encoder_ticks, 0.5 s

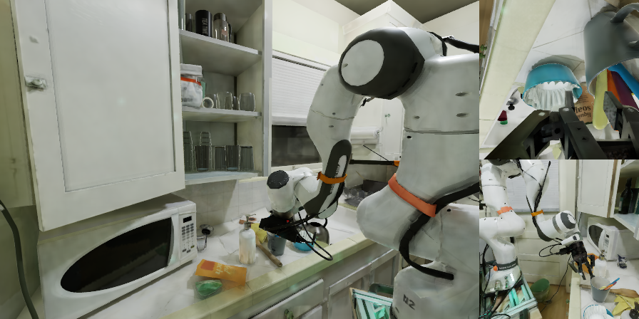R joints -107 -11 67 -154 -78 160 138, 322 -335 136, -1 -63 -77, 97 -18 14, 37. Camera 207 454 516, 39 -91 -9, -92 -39 -1
833,1925,2811,295,1166,3865,3614,37

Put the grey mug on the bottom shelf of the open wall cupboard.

802,2267,2805,380,911,3646,3722,38
